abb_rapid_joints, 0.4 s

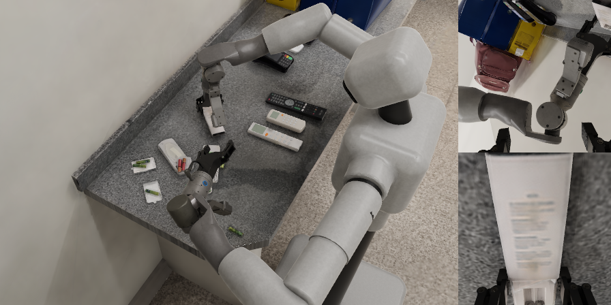R joints 103 6 -130 -54 18 -2 67, 573 -123 19, 18 -19 -97, 71 71 0, 45. L joints -80 83 91 -105 85 -21 51, 390 143 201, 19 -96 -20, 83 26 -49, 67. Camera -9 853 1169, 29 -56 -77, -89 -46 0
T_ROB_R: MoveAbsJ [103.4,6.0,-130.0,-54.1,17.7,-2.5,66.6], vmax, fine, tool0;
T_ROB_R: g_MoveTo 45.4;
T_ROB_L: MoveAbsJ [-80.2,83.0,90.6,-105.2,84.6,-21.3,50.9], vmax, fine, tool0;
T_ROB_L: g_MoveTo 67.4;

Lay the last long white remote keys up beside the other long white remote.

T_ROB_R: MoveAbsJ [107.1,8.5,-126.0,-53.7,23.7,-5.2,72.2], vmax, fine, tool0;
T_ROB_R: g_MoveTo 31.3;
T_ROB_L: MoveAbsJ [-81.0,84.3,89.8,-111.4,93.1,-12.2,48.0], vmax, fine, tool0;
T_ROB_L: g_MoveTo 68.0;
